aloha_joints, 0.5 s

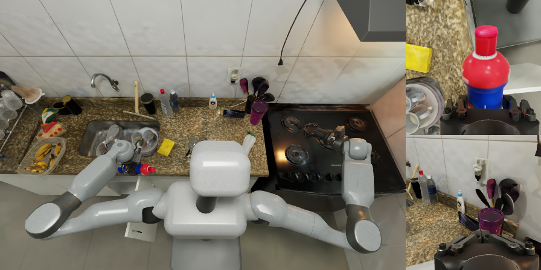R joints 15 -21 -42 92 73 -18 -61, 448 -471 346, 69 59 -42, 64 -76 0, 0. L joints 24 25 8 -135 -15 16 73, 244 382 178, 8 1 -100, -98 18 -8, 57. Camera -162 -4 1275, 50 2 -87, 2 -100 -1
[0.412, 0.440, 0.131, -2.350, -0.256, 0.286, 1.270, 0.64, 0.253, -0.362, -0.733, 1.600, 1.280, -0.312, -1.063, 0.00]

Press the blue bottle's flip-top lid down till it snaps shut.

[0.880, 0.484, 0.473, -2.187, 0.215, -0.002, 1.035, 0.19, 0.253, -0.362, -0.733, 1.600, 1.280, -0.312, -1.063, 0.00]
